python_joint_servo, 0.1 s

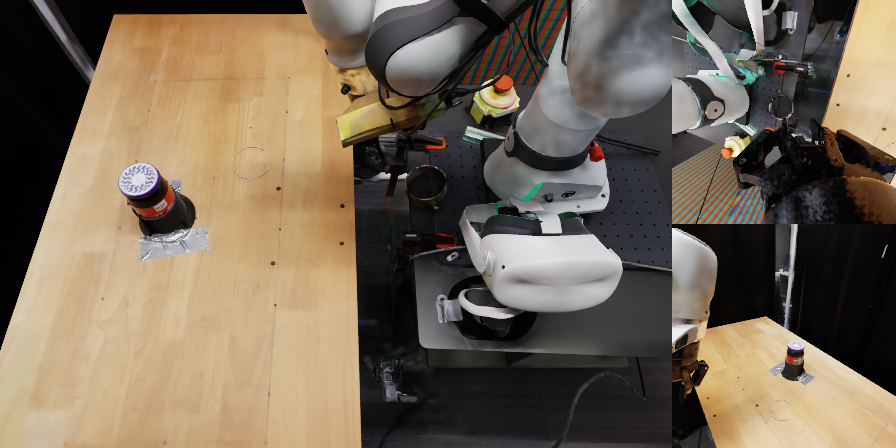R joints -16 -24 23 -165 13 124 73, 249 30 151, -33 1 -95, 93 20 -32, 46. Camera 319 475 729, 3 -45 -89, -100 -7 0
arm.servo_j([-0.271, -0.417, 0.405, -2.881, 0.222, 2.171, 1.282])
arm.gripper.move(0.046)

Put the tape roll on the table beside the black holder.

arm.servo_j([-0.378, -0.148, 0.469, -2.926, 0.126, 2.452, 1.517])
arm.gripper.move(0.042)
